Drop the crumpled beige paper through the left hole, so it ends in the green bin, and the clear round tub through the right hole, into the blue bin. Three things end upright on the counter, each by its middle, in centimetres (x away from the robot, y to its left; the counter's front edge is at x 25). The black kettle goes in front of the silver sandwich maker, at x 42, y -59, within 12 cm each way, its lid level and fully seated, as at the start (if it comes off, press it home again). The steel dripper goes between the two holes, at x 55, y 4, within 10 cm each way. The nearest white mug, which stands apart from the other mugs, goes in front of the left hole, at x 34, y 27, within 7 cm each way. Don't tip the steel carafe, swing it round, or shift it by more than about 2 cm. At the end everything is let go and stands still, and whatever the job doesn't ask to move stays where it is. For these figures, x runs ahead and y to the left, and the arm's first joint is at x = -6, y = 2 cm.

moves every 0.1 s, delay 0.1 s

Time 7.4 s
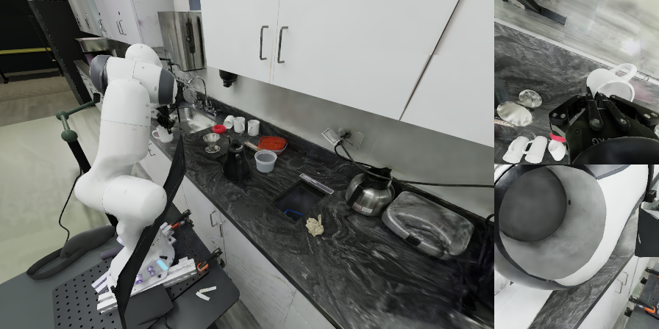C537 R385639514505600508412500548008e421539401

R499502500
R499502500
R499502501
R499502501
R499502501
R499502501
R499502501
R499502501
R510501497
R521499493
R539497483
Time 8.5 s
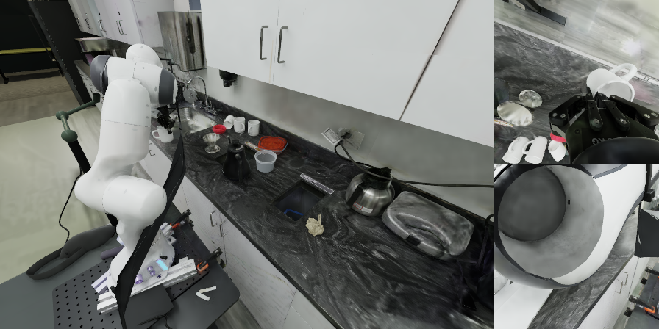C537 R386640514504600507412500548008e422538400

R554495472
R563493459
R566491449
R564491439503499498492
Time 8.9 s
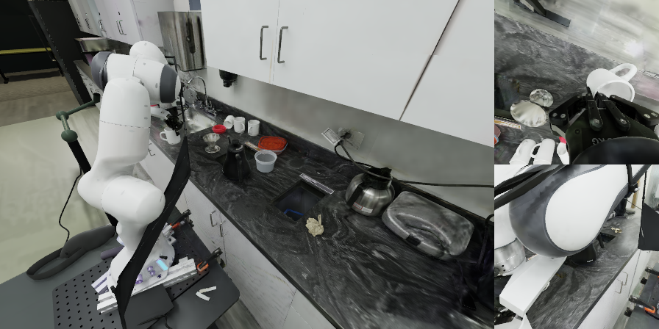C537 R403640508502600505412500548008e425534394

R561492434503499498492
R559494430503499497492
R558495429504500497492
R558497428504500496492
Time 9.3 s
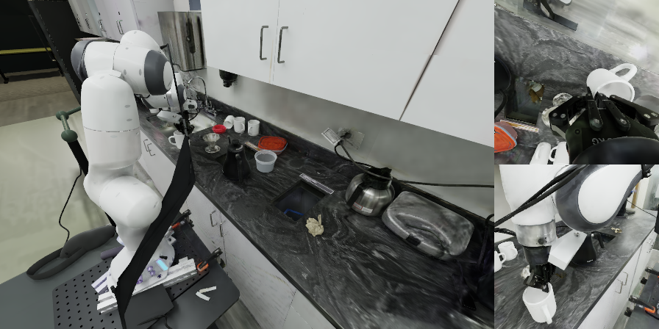C537 R420640491500600504412499547008e424525380

R558499428504500496492
R559501429504500495492
R559502430505501495492
R556505434505501495492
